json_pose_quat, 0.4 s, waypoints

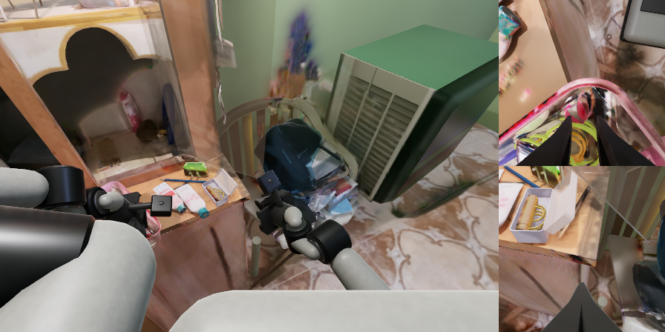R 454 43 33, 68 54 -50, 63 -78 0, 0. L 364 322 50, 13 -14 -98, -98 -16 -11, 21. Base. Camera 66 61 581, 69 1 -72, 0 -100 -1
{"right": {"position": [0.454, 0.043, 0.033], "rotation": [0.165, -0.815, -0.290, -0.474], "gripper": 0.000}, "left": {"position": [0.364, 0.322, 0.050], "rotation": [0.011, 0.756, -0.648, 0.095], "gripper": 0.021}, "base": [0.000, 0.000, 0.000]}

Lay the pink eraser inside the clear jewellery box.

{"right": {"rotation": [0.166, -0.815, -0.289, -0.474]}, "left": {"position": [0.370, 0.324, 0.039], "rotation": [0.003, 0.755, -0.648, 0.101]}, "base": [0.000, 0.000, -0.001]}
